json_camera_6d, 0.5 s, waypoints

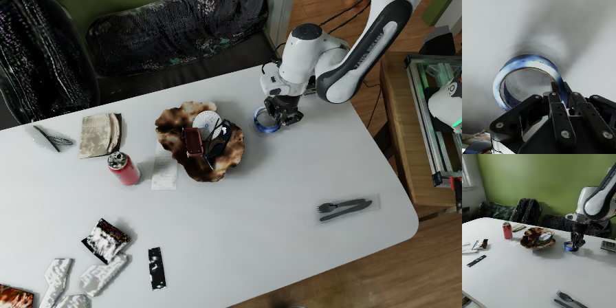R 158 -99 999, -7 56 83, 82 50 -27, 12. Camera 881, 0 -46 -89
{"arm": {"position": [0.158, -0.099, 0.999], "rotation": [0.567, -0.662, 0.491, 0.821, 0.504, -0.268], "gripper": 0.012}}

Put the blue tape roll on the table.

{"arm": {"position": [0.145, -0.091, 1.010], "rotation": [0.551, -0.663, 0.506, 0.831, 0.493, -0.259], "gripper": 0.000}}
